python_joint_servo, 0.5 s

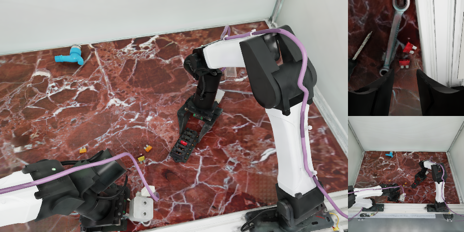R joints 17 125 83 -60 -18 54, 287 -134 10, -29 23 -93, 63 77 0, 53. L joints -63 71 35 -40 12 36, 80 119 44, -8 -32 -94, -98 19 2, 35. Camera -118 -3 724, 55 -11 -83, -19 -98 0
right.servo_j([0.295, 2.187, 1.449, -1.050, -0.318, 0.949])
right.gripper.move(0.053)
left.servo_j([-1.096, 1.235, 0.614, -0.691, 0.217, 0.632])
left.gripper.move(0.035)

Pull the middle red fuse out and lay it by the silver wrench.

right.servo_j([0.296, 2.222, 1.427, -0.976, -0.222, 0.944])
right.gripper.move(0.011)
left.servo_j([-1.047, 1.607, 1.141, -1.038, 0.130, 1.023])
left.gripper.move(0.028)
